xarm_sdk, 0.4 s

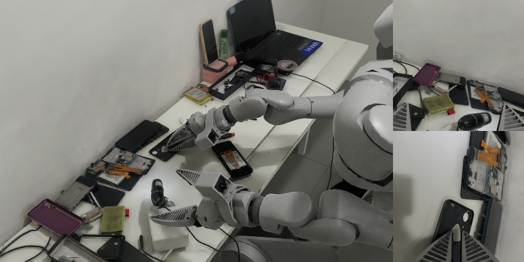R 567 -27 26, 72 26 -64, 60 22 77, 10. L 353 264 186, 93 1 -38, 12 -95 27, 119. Camera -79 780 926, 43 -64 -63, -83 -55 -1
right.set_servo_cartesian([566.7, -27.0, 25.8, 130.0, -0.2, 110.0])
right.set_gripper_position(71)
left.set_servo_cartesian([353.3, 264.3, 186.3, 144.1, -62.2, 39.7])
left.set_gripper_position(841)

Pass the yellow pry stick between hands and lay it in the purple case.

right.set_servo_cartesian([557.6, -30.2, 43.2, 130.0, -0.1, 110.1])
right.set_gripper_position(83)
